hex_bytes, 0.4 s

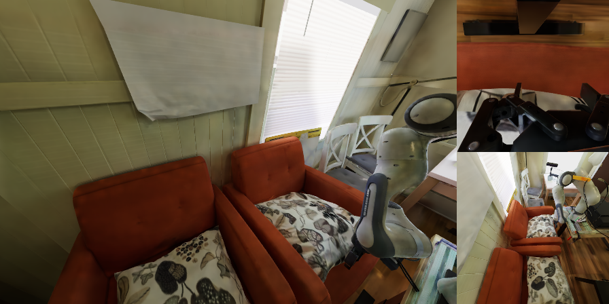R 584 748 298, -1 99 -15, -88 -9 -47, 87. Camera 548, 2 52 86, 100 -3 0

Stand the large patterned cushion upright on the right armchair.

73C8117DA8187DF80B000
